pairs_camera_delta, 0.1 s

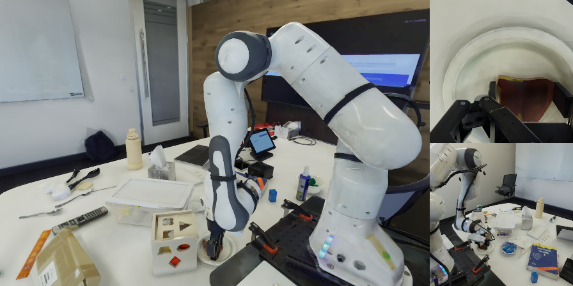R 7 396 798, 0 93 36, -34 34 -88, 65. Camera 659, 3 -94 -34

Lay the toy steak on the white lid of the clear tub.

position x=+2 y=-18 z=-7 rotation rx=+0.0 ry=+0.1 rz=-0.3 grip=-39
